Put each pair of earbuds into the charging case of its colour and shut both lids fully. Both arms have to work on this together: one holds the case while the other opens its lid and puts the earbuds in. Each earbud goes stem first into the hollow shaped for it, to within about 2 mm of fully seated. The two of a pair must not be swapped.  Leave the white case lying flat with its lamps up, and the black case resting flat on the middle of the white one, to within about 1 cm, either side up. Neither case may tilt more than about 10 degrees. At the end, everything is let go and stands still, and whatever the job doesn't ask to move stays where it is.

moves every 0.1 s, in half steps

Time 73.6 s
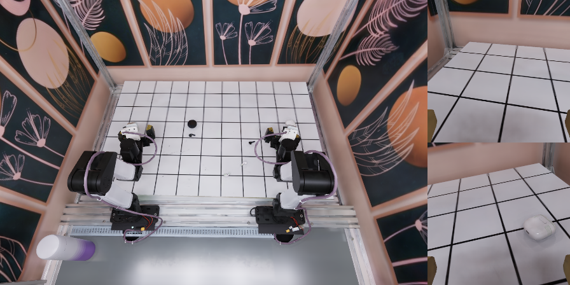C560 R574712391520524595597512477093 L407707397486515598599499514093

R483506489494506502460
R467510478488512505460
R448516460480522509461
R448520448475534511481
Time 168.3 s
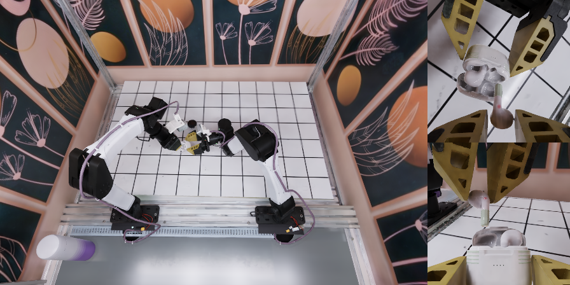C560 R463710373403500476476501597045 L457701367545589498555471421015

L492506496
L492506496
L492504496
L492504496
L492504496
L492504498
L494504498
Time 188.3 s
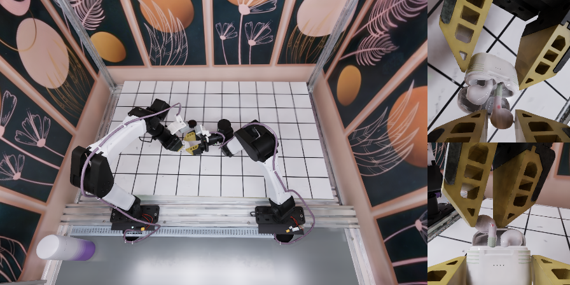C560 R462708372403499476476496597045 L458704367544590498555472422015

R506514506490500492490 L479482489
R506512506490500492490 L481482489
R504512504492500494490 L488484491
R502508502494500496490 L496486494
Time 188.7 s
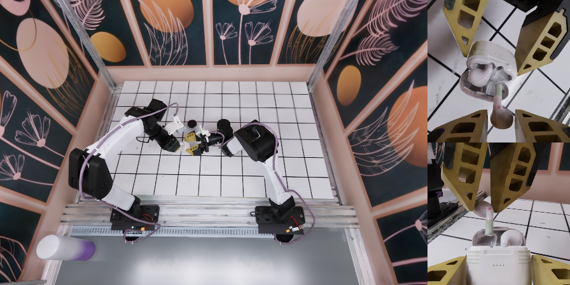C560 R462710372403500475475500597045 L455703366543590497556471422015

R502504502 L500490500
R502502502 L502494504
L502496506
L504496506
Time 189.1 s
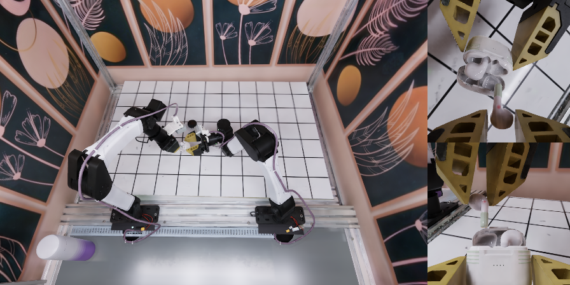C560 R462710372403501475475501597045 L455703365543590497555471422015

L504496506
L504496506
L504496506
L504496506
L504496506
L502498504
hold
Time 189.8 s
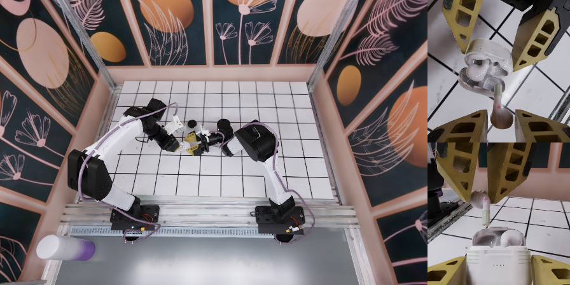C560 R462710372403501475475501597045 L455702366543590498555472422015

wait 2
L506506504
L512510505
L512510507
L514514507
L516520507
L518524507
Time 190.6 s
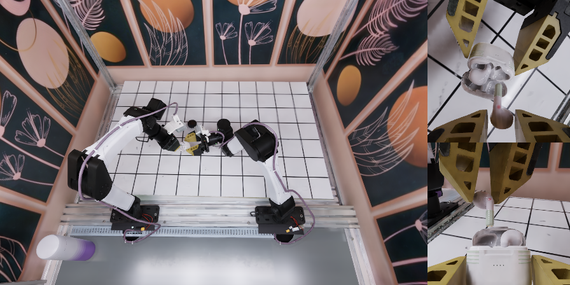C560 R462710372403501475475501597045 L456702367544590499555473421015

L518526505
L518530501494500502500
L516532499494500502500
L514530499494500502500
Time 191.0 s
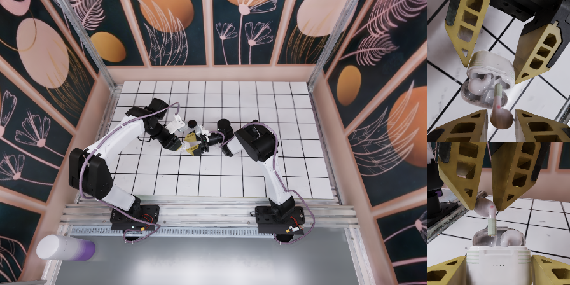C560 R462710372403501475475501597045 L457703368544590500555473421015

L510528498494500502500
L508526496492500504500
L508526496492500504500
L506526494492500504500
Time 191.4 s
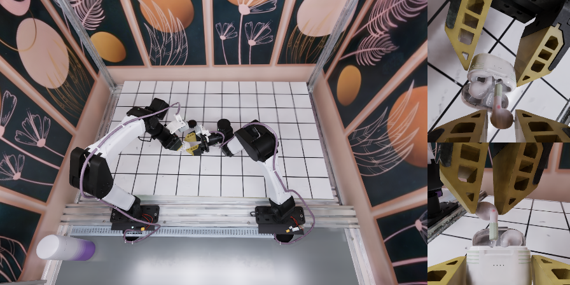C560 R462710372403501475475501597045 L458703368544590499555473421015

L506524496494498502500
L504520496
L502516496
L500512496
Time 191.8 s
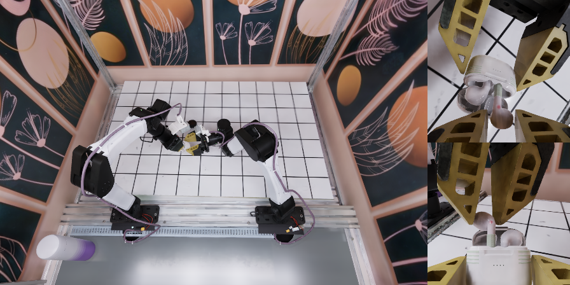C560 R462710372403501475475501597045 L459705368544590498555471422015

L498508496
L498504498
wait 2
L500502502
L504502504
L506504508
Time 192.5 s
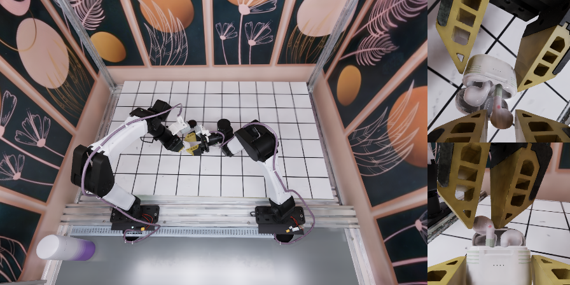C560 R462710372403501475475501597045 L459706368544590498556471422015

L510506510
L510506510
L510506508
L508506504
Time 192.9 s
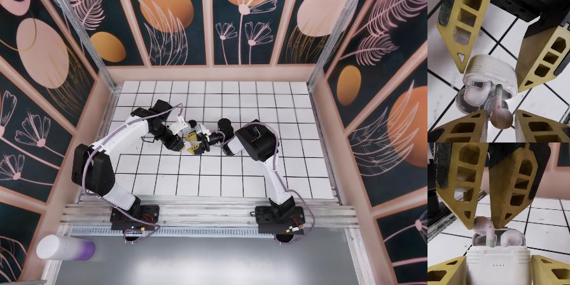C560 R463710373403501476476502597045 L459706368544590498556471422015

L508506504
L508506504
L508506504
L508506504
L508506504
L508506504
L508506504
L508506504
L508506504
L508504500498502502514
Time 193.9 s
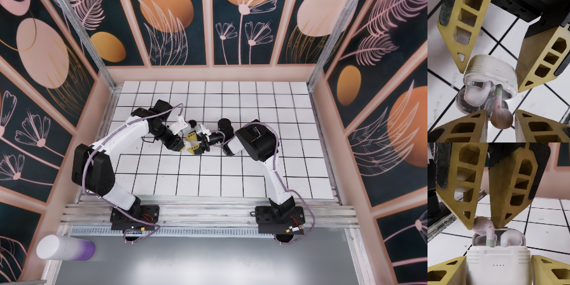C560 R463710373403501476476503597045 L460706368544590499556471422017

L508502496498502502511
R498496498 L506502496498502502506
R498494496
R498494496
